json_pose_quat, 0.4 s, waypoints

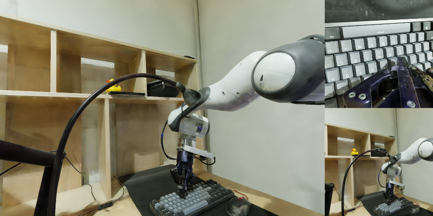R 701 -71 60, -22 40 -89, 16 91 38, 0. Camera 239 328 370, 82 -57 7, -57 -82 -5
{"arm": {"position": [0.701, -0.071, 0.060], "rotation": [0.123, -0.057, -0.970, -0.201], "gripper": 0.000}}

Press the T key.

{"arm": {"position": [0.699, -0.070, 0.061], "rotation": [0.127, -0.056, -0.969, -0.202]}}
